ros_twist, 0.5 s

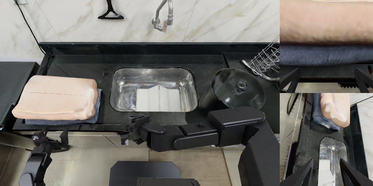R 307 88 335, 49 67 -56, 73 4 69, 50. L 297 468 213, 93 1 -37, 1 -100 -1, 99. Camera 132 35 931, 47 2 -88, 2 -100 -1

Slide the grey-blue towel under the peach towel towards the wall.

right_twist: {linear: {x: 0.000, y: 0.000, z: 0.000}, angular: {x: 0.00, y: 0.00, z: 0.00}}
right_gripper: {position: 0.050}
left_twist: {linear: {x: 0.046, y: 0.001, z: 0.000}, angular: {x: 0.00, y: 0.00, z: 0.00}}
left_gripper: {position: 0.100}
